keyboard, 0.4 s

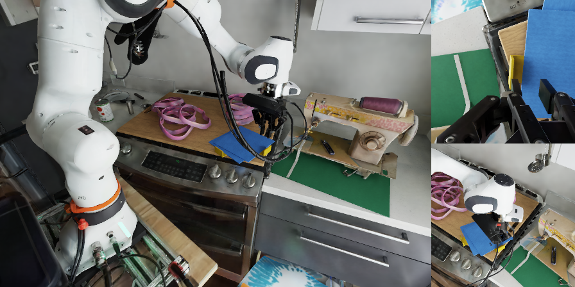R 190 483 729, -1 100 0, -75 -1 66, 28. Camera 646, -1 59 81, 100 2 0

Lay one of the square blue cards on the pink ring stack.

> d3 f3 s5 e2 x1
